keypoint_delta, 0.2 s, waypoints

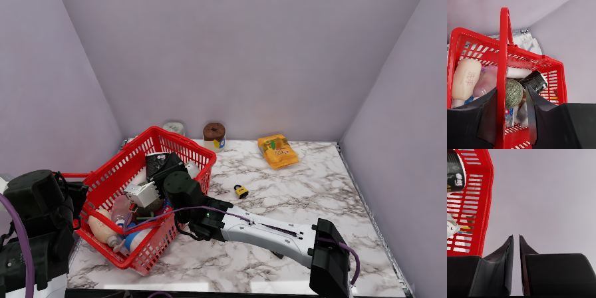R -149 479 426, -54 6 84, -7 -100 2, 9. L -370 469 308, -56 38 73, 40 -65 65, 33. Camera 826, 1 72 70, 100 -1 0

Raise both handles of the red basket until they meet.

R510475491506481506507490502 L500496500495503494499497499
